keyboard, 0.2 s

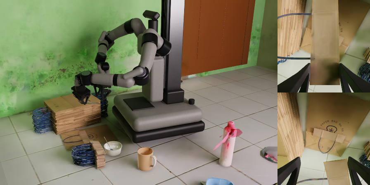R -242 662 1743, -23 97 -1, 60 14 -79, 71. L -328 641 1611, 0 93 36, 71 25 -66, 43. Base. Camera 921, 0 34 94, 100 0 0

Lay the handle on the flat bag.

R> d11 f4 s9 i1 q7 L> d5 f10 w1 k1 e1 l1 x5
